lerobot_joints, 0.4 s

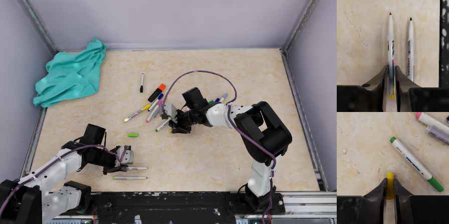R joints 33 105 56 -7 -36 -45, 290 -19 28, 4 75 -66, 100 -3 2, 10. L joints -17 61 21 -33 44 67, 133 165 31, -1 -72 -69, -100 1 1, 9. Camera -156 -26 969, 49 2 -87, 0 -100 -3
{"right_j1.pos": 33.2, "right_j2.pos": 105.2, "right_j3.pos": 55.6, "right_j4.pos": -6.7, "right_j5.pos": -36.4, "right_j6.pos": -45.0, "right_grip.pos": 12, "left_j1.pos": -16.6, "left_j2.pos": 60.9, "left_j3.pos": 20.7, "left_j4.pos": -33.1, "left_j5.pos": 43.6, "left_j6.pos": 67.0, "left_grip.pos": 10}

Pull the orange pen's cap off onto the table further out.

{"right_j1.pos": 32.7, "right_j2.pos": 105.3, "right_j3.pos": 53.5, "right_j4.pos": -6.3, "right_j5.pos": -38.8, "right_j6.pos": -45.4, "right_grip.pos": 0, "left_j1.pos": -17.0, "left_j2.pos": 62.1, "left_j3.pos": 19.0, "left_j4.pos": -30.8, "left_j5.pos": 42.1, "left_j6.pos": 66.4, "left_grip.pos": 0}
